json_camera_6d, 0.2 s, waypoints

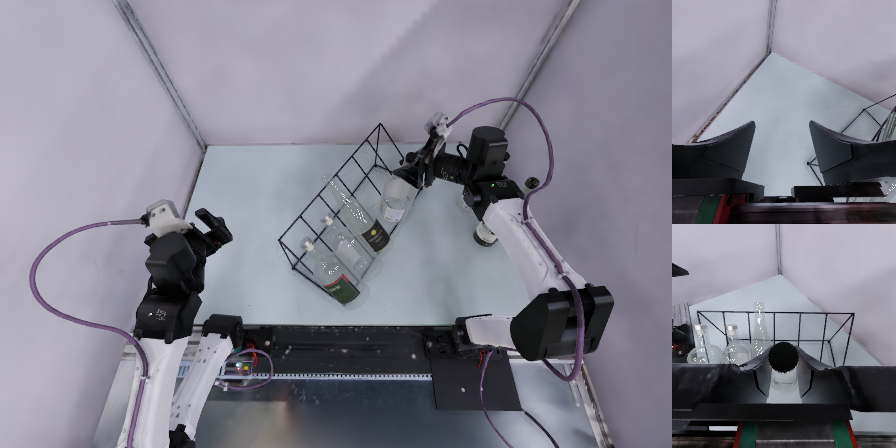R 159 -142 715, -83 -35 44, 54 -72 43, 33. L -315 10 690, -29 -67 69, 90 -44 -5, 86. Camera 856, -2 -51 -86
{"right": {"position": [0.159, -0.142, 0.715], "rotation": [-0.170, -0.595, -0.786, 0.538, -0.724, 0.432], "gripper": 0.033}, "left": {"position": [-0.315, 0.010, 0.690], "rotation": [-0.340, -0.601, -0.723, 0.895, -0.443, -0.053], "gripper": 0.086}}

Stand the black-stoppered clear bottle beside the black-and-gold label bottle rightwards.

{"right": {"position": [0.169, -0.140, 0.721], "rotation": [-0.173, -0.611, -0.773, 0.578, -0.698, 0.423], "gripper": 0.000}, "left": {"position": [-0.315, 0.010, 0.690], "rotation": [-0.340, -0.600, -0.724, 0.895, -0.442, -0.054], "gripper": 0.086}}
